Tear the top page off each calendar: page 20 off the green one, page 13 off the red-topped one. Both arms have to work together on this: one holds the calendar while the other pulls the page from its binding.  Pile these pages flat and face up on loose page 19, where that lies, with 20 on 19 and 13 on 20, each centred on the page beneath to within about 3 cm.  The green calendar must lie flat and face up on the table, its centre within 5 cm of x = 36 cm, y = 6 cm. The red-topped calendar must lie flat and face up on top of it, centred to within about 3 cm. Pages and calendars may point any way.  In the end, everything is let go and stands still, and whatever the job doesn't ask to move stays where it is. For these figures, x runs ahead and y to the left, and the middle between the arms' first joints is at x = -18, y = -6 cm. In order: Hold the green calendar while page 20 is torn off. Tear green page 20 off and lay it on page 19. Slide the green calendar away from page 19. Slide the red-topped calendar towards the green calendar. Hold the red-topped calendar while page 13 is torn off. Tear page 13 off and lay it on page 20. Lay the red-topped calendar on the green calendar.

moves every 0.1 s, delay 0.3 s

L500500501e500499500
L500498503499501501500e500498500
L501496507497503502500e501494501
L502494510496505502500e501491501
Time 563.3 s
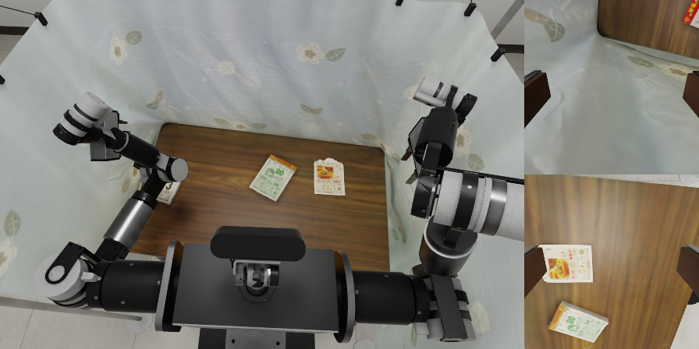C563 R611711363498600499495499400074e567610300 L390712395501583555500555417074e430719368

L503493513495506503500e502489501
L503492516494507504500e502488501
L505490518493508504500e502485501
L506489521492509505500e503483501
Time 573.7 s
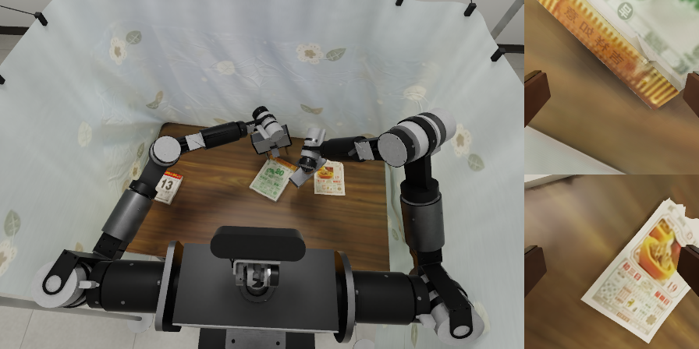C563 R545776392516594531583471547075e571636340 L518781418524597504405524482074e431692369

R472509485493536511500e496513508
R472507486493533510500e496511507
R474505488493529508500e496510506
R477504489493525507500e497509505
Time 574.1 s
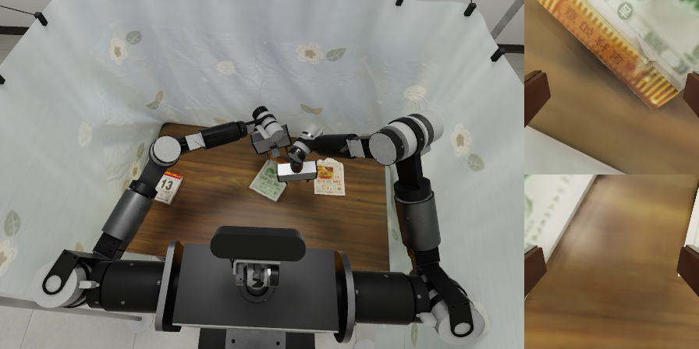C563 R533781386510599513599491491075e569642343 L518781418524597504405524482074e431692369

R481503491494520506500e498507504
R486501494496514504500e498505503
R492500497498508502500e499503501
R497500498e499502501
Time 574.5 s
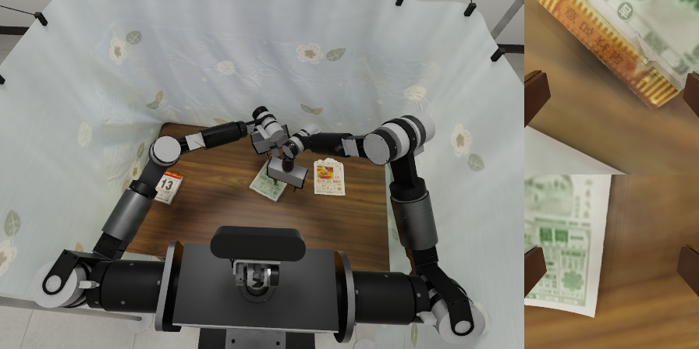C563 R523783382501600502589500455075e568645345 L518781418524597504405524482074e431692369

hold
hold
hold
hold
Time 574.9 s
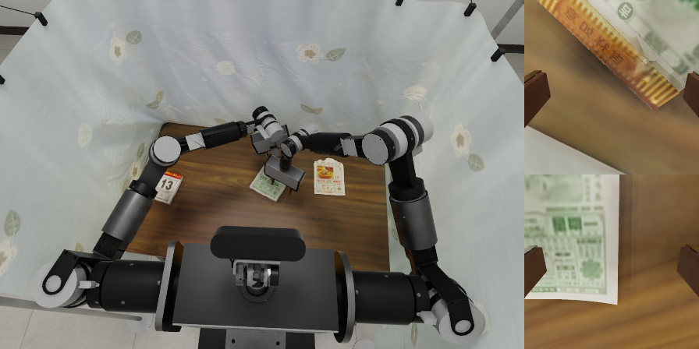C563 R521783381500600500586500449075e567646346 L518781418524597504405524482074e431692369

R500502499499500500460 L499503500500500498460
R500504498499500500460 L498505500501500496460
R500505498500500500470 L497505500501500496460
R500505499500500500485e507506508 L496505501501500496461
R500505498500500500493e509508510 L497506501501499495476
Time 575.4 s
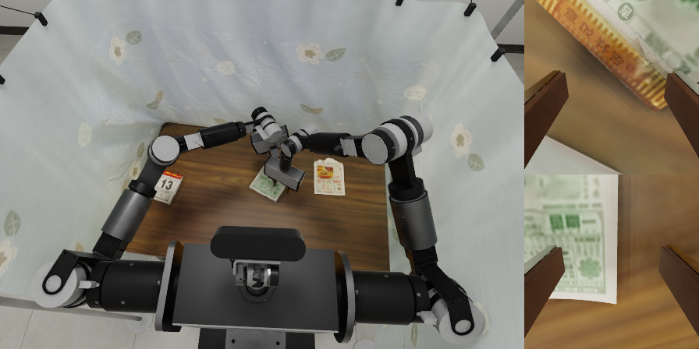C563 R521784381500600499586500449039e568647347 L518783418527596505405528483039e428692370

R499505498 L497506500501499495500
R500505499 L497506500501500495500
R500505499 L497506500501500495500
R500505499e506508508 L498506500
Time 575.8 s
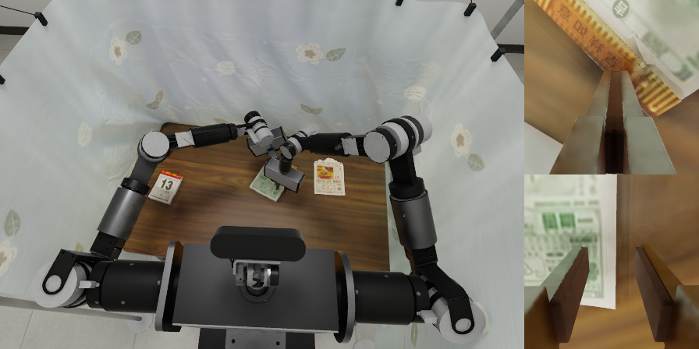C563 R521786380500600500586500449025e570649349 L517785418534594506408535483000e421692373

R500505500e509509510 L498506500e497510501
R499505500 L499506500e499510501
R500505500 L500505500
R500504500 L500504500
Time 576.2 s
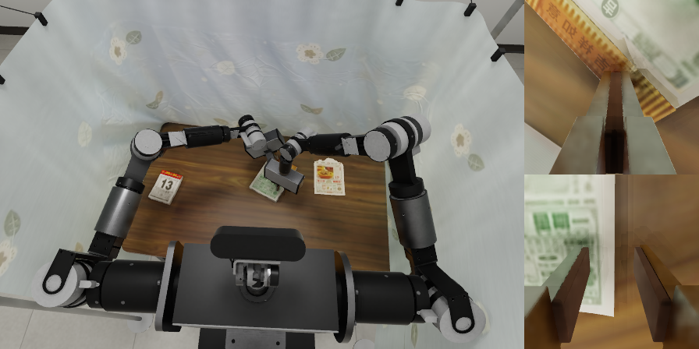C563 R521788380500600500586500449025e571651351 L516787418538592507409539483000e417693374

R500503500 L500504500
R500502500e507507507 L500504500
R500502500e509507508 L500504500
R499502499500500500476 L499504500
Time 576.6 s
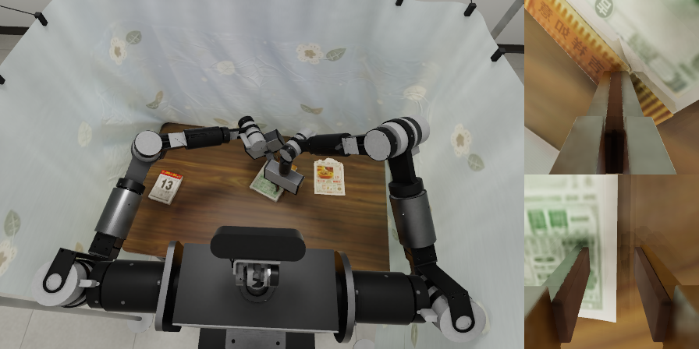C563 R521790380500600500586500449025e572653352 L517788418539592507410539483000e416695374

R500500500500500500476 L500500500
R500500500500500500493 L500500500
R500500500500500500493 L500508499
R500500500500500500493 L500503499
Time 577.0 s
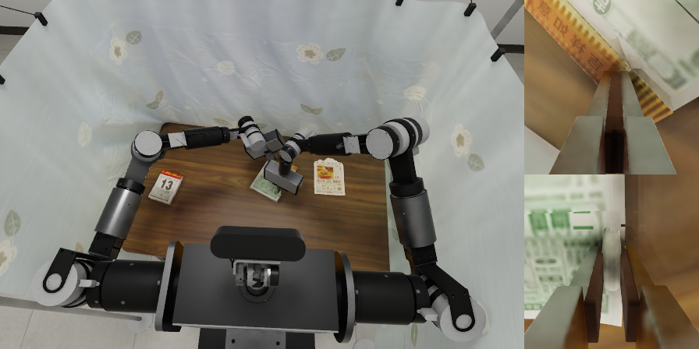C563 R521790380500600500586500449008e574654354 L516787419539592508410540483000e416695374

hold
hold
L500500500
L500499500
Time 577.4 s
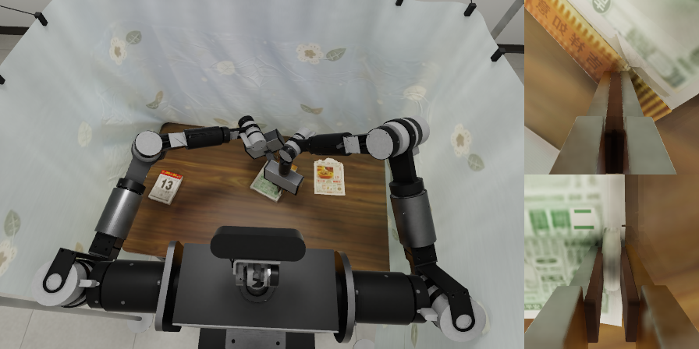C563 R521790380500600500586500449008e574654354 L516788419538592507410539483000e417696374

L500499501
L501500502
Re506504505 L501500502
Re508505506
L500501500
L500502500
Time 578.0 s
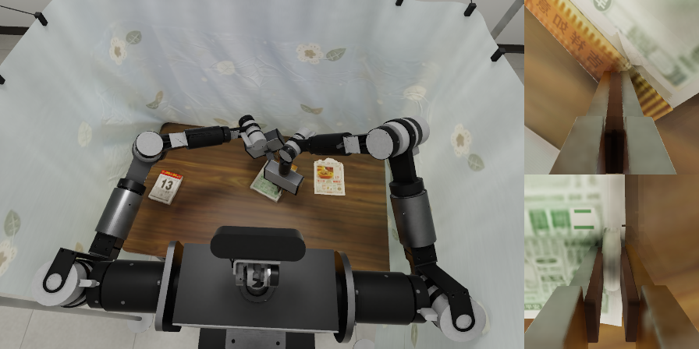C563 R521790380500600500586500449008e574655354 L517788419538592507409539483000e417696374

L500502500
L500503500
L500503500
Re506504504 L500503500
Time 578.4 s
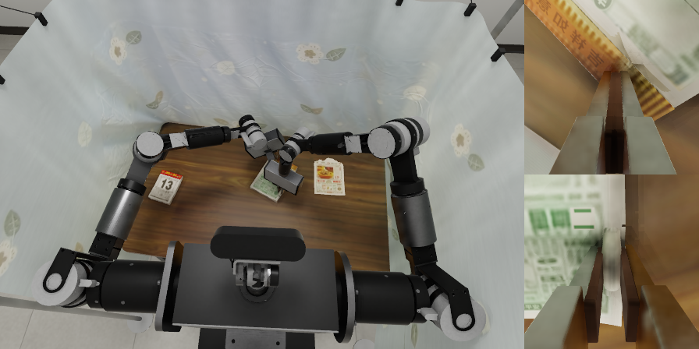C563 R521790380500600500586500449008e575656355 L517788419538592507409539483000e417696374

Re505504504 L500503500e498506501
L500502500e498506501
L500500500
L500500500
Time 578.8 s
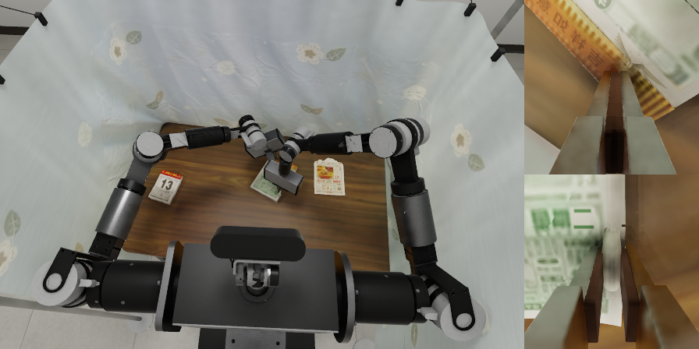C563 R521790380500600500586500449008e576656356 L516787419539592507410539483000e417696374

L500499500
L500497500
hold
hold
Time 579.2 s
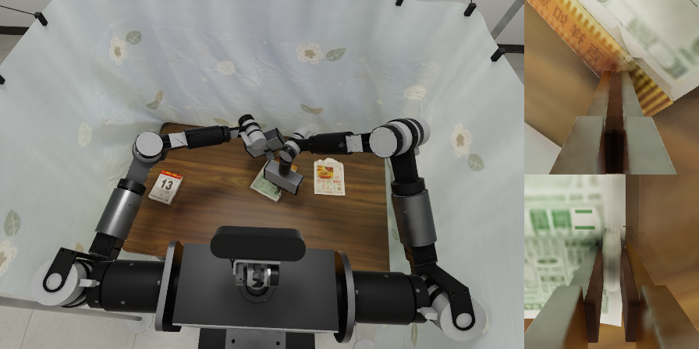C563 R521790380500600500586500449008e576656356 L516788419538592507409539483000e417696374

hold
hold
hold
hold
